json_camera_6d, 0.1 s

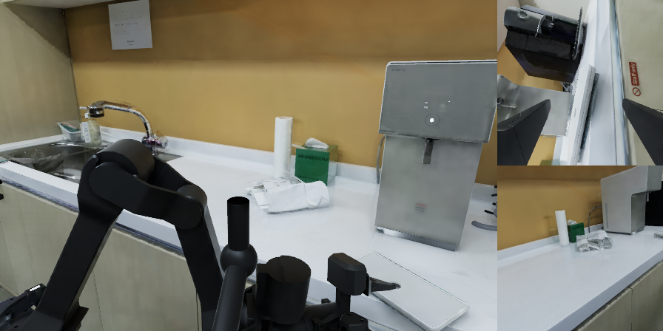R 205 225 482, 96 0 29, -2 100 6, 86. Camera 381, 0 -96 -29
{"arm": {"position": [0.205, 0.225, 0.482], "rotation": [0.291, 0.061, -0.955, -0.022, 0.998, 0.057], "gripper": 0.086}}

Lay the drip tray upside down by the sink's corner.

{"arm": {"position": [0.206, 0.228, 0.481], "rotation": [0.291, 0.132, -0.947, -0.025, 0.991, 0.131], "gripper": 0.086}}
